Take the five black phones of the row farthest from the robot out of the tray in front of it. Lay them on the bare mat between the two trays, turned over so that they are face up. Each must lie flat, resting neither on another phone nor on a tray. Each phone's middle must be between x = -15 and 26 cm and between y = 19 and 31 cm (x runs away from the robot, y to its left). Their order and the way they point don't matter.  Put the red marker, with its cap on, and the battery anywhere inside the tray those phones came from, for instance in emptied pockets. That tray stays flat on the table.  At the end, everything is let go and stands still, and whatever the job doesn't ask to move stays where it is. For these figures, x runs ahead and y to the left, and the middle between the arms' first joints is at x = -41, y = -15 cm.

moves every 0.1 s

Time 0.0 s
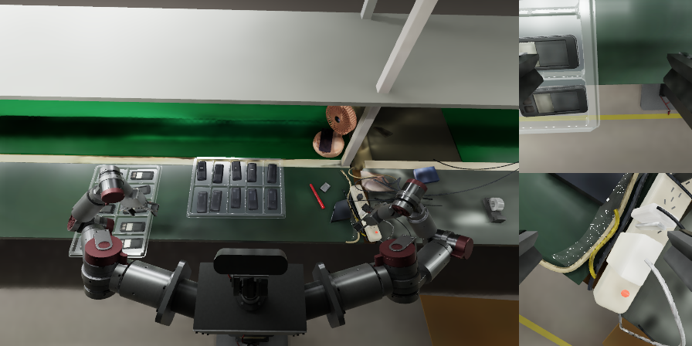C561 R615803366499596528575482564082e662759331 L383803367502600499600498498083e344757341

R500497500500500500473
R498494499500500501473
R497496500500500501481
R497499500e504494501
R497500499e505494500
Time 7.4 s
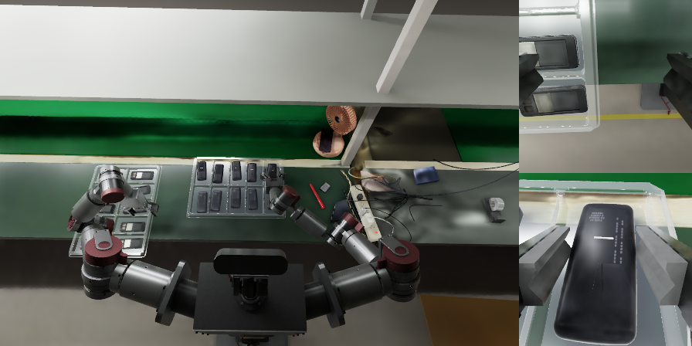C561 R521827439499557582600499502047e579781337 L383804366502600499600498498083e344757341

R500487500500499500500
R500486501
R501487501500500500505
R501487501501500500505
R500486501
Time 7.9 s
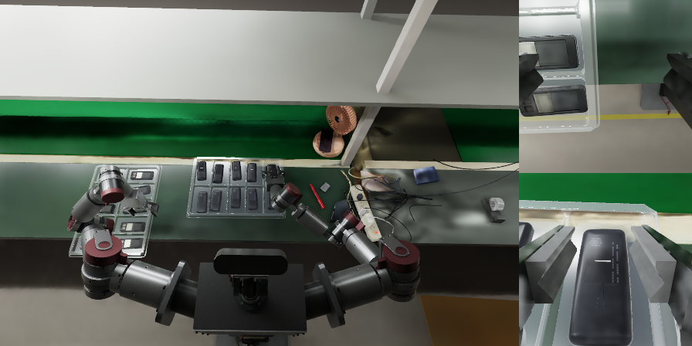C561 R521820439498557582600499503040e580781338 L383804366502600499600498498083e344757341

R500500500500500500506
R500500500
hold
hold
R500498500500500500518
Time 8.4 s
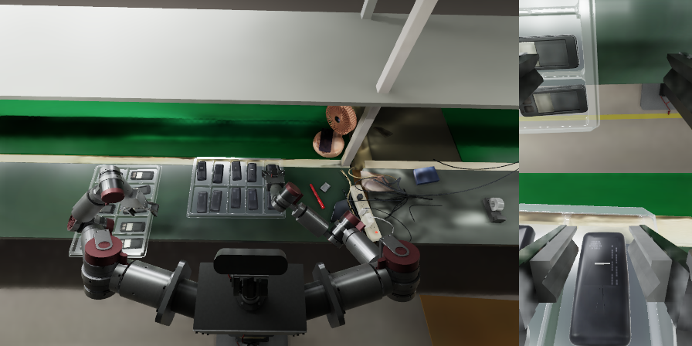C561 R521819439498557582600499503040e580780339 L383804366502600499600498498083e344757341

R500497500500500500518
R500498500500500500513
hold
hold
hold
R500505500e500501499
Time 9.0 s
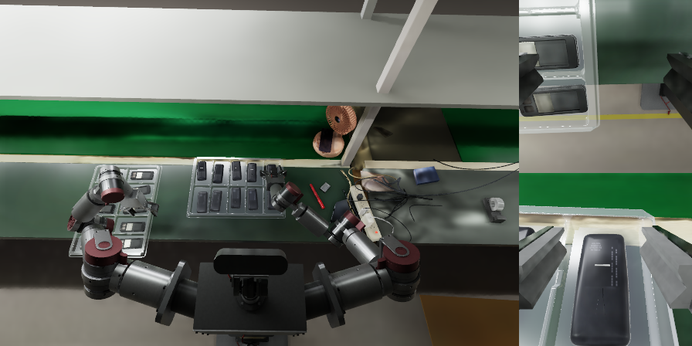C561 R521819439498557582600499503054e580780339 L383804366502600499600498498083e344757341

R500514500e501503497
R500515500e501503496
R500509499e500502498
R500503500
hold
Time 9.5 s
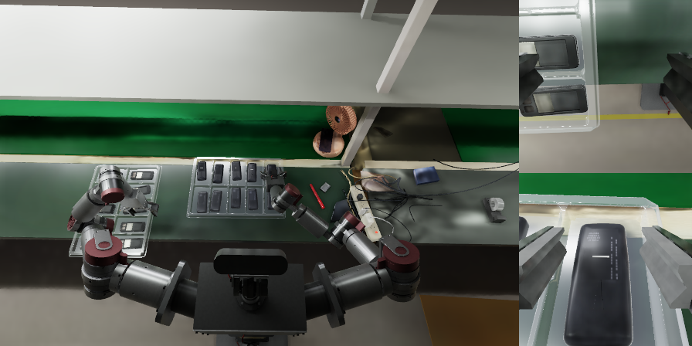C561 R521823439498557582600499503054e580781338 L383804366502600499600498498083e344757341

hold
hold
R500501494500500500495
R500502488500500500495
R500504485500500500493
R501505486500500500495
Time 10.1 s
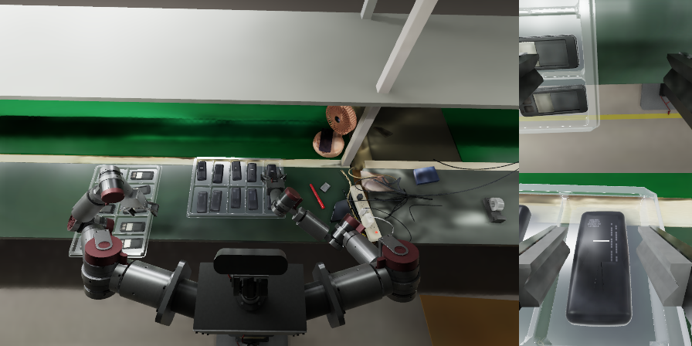C561 R521824435498557582600499503049e581783336 L383804366502600499600498498083e344757341

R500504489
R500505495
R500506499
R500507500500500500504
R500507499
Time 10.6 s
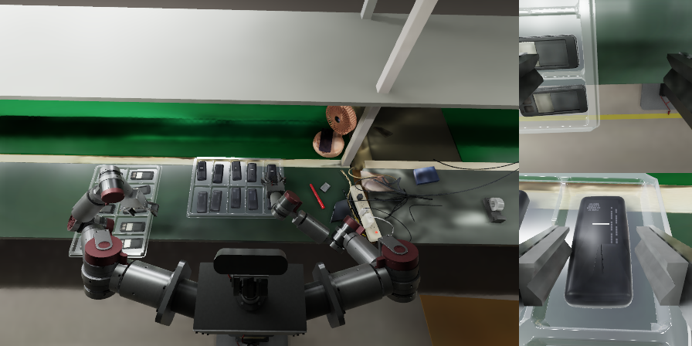C561 R521827433498557582600500503048e581784334 L383804366502600499600498498083e344757341

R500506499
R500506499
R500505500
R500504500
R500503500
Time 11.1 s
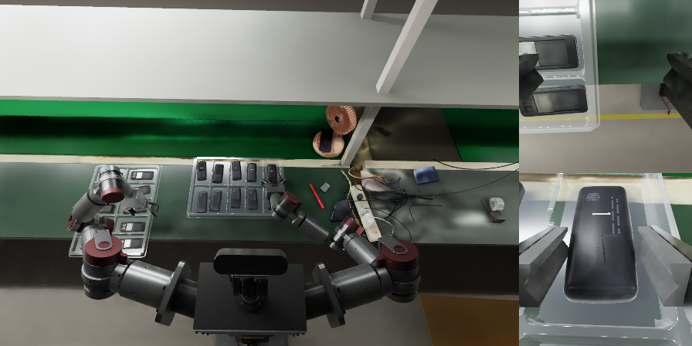C561 R522829433498557582600499503050e581785334 L383804366502600499600498498083e344757341

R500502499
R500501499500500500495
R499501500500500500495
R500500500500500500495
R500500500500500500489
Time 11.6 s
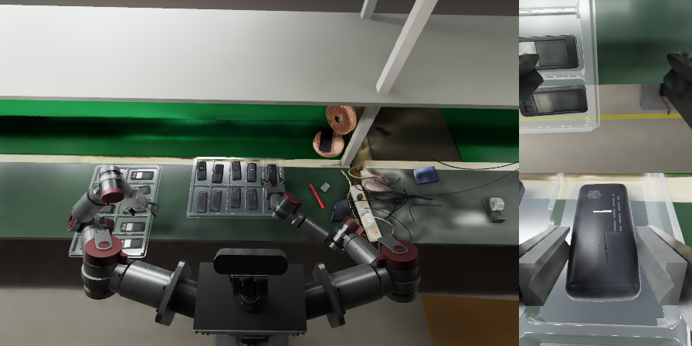C561 R521829433498557582600500503047e581785333 L383804366502600499600498498083e344757341

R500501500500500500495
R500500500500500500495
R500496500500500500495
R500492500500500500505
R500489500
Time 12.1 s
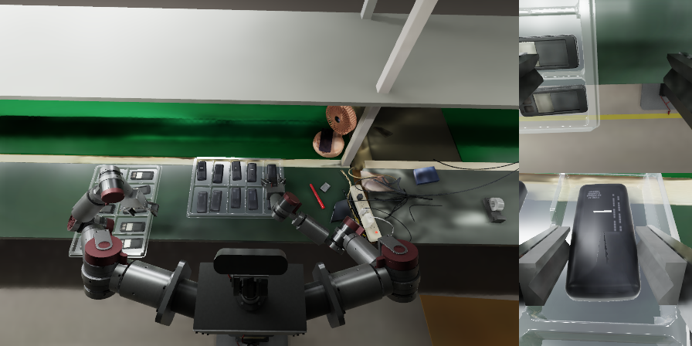C561 R521828433498557582600499503047e581785334 L383804366502600499600498498083e344757341

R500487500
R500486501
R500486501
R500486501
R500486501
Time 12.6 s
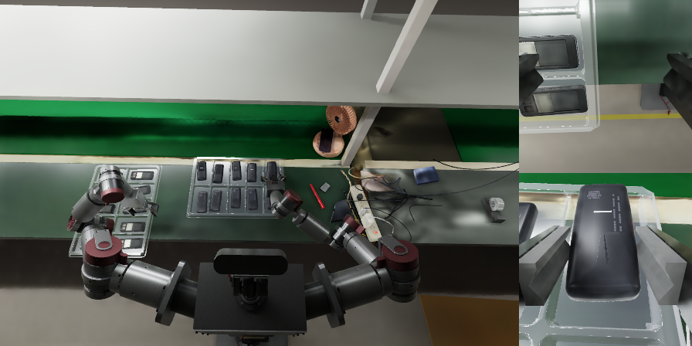C561 R521821432498557582600499503047e581784335 L383804366502600499600498498083e344757341

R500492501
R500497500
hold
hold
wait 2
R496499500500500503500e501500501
